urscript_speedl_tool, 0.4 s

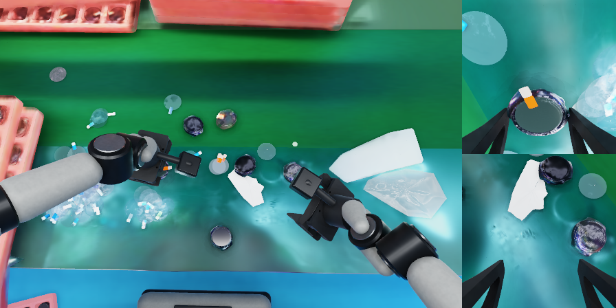R 128 721 143, -52 79 32, 53 0 85, 67. L -184 758 226, -1 100 -2, -24 -2 -97, 54. Camera 794, -2 95 32, 100 2 0

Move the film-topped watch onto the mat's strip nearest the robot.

speedl(in_tool([0.000, 0.000, 0.000, 0.00, 0.00, 0.00]), a=5) # right
rq_move(60) # right
speedl(in_tool([0.070, 0.099, -0.003, 0.00, 0.00, 0.41]), a=5) # left
rq_move(115) # left
